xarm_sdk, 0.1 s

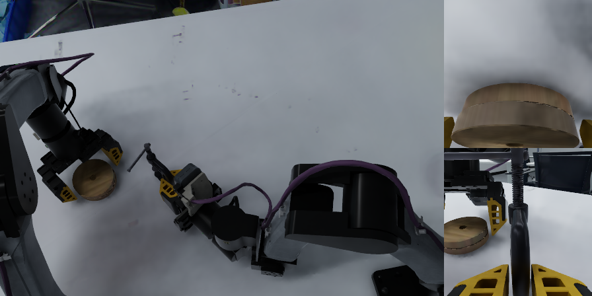R 260 117 56, 83 56 -7, 56 -83 1, 13. L 310 266 19, -33 -23 -91, 58 -82 0, 92. Camera -59 79 806, 44 -8 -90, -19 -98 0
right.set_servo_cartesian([260.2, 117.1, 55.8, 173.3, -85.9, 40.9])
right.set_gripper_position(116)
left.set_servo_cartesian([309.8, 266.1, 18.9, -179.7, 23.9, 35.3])
left.set_gripper_position(842)

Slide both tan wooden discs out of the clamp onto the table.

right.set_servo_cartesian([257.8, 115.8, 46.6, 174.5, -84.1, 40.8])
right.set_gripper_position(0)
left.set_servo_cartesian([309.8, 266.1, 19.0, -179.8, 24.0, 35.4])
left.set_gripper_position(849)
